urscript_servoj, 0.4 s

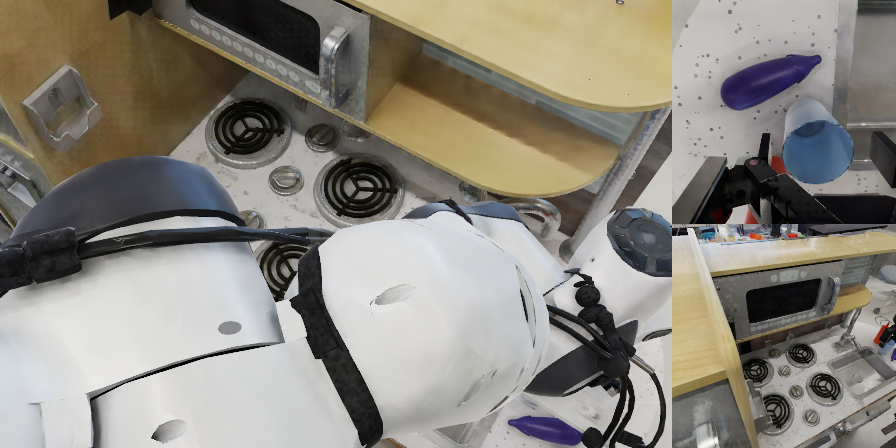R joints -38 65 10 -81 -16 145 -23, 605 -333 57, -2 2 -100, -4 100 2, 74. Camera 222 -305 911, 41 30 -86, 59 -81 0
servoj([-0.6677, 1.1303, 0.1811, -1.4210, -0.2787, 2.5279, -0.4023])
rq_move(40)

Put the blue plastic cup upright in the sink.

servoj([-0.6576, 1.1496, 0.1665, -1.4050, -0.2839, 2.5561, -0.3940])
rq_move(39)
